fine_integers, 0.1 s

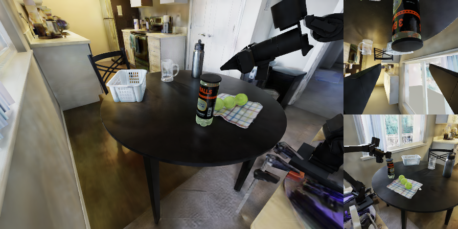R 355 122 277, 83 29 -49, -33 94 -1, 86. Camera 66 591 410, 66 -51 -56, -61 -79 0
35542,12163,27660,-3554,20550,1989,8600

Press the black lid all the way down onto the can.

done
